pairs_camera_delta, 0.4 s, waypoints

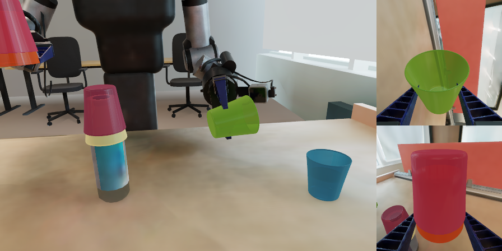R -300 -112 453, 54 38 -75, -84 19 -50, 77. L 78 -8 519, 3 48 -88, -17 -86 -47, 66. Camera 311, -3 -95 -31

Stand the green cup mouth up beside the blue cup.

R: position x=+0 y=+0 z=+0 grip=-27 | L: position x=+7 y=+7 z=+1 rotation rx=+1.3 ry=+2.9 rz=-7.9 grip=-16
